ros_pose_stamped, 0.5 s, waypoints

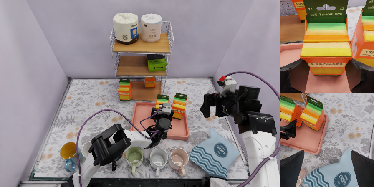R 293 -313 294, 79 17 -58, 20 -98 -1, 90. L 397 -111 110, 99 -13 -7, -13 -99 -3, 65. Camera -97 12 862, 64 0 -77, 0 -100 0
right_pose: {position: {x: 0.2935, y: -0.3128, z: 0.2942}, orientation: {x: -0.886, y: -0.087, z: -0.453, w: 0.049}}
right_gripper: {position: 0.0904}
left_pose: {position: {x: 0.3966, y: -0.1109, z: 0.1095}, orientation: {x: 0.729, y: -0.058, z: 0.682, w: 0.034}}
left_gripper: {position: 0.0646}

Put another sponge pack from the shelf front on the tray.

right_pose: {position: {x: 0.2934, y: -0.3128, z: 0.2941}, orientation: {x: -0.886, y: -0.087, z: -0.454, w: 0.049}}
left_pose: {position: {x: 0.3924, y: -0.1083, z: 0.1042}, orientation: {x: 0.728, y: -0.058, z: 0.682, w: 0.040}}
left_gripper: {position: 0.0235}
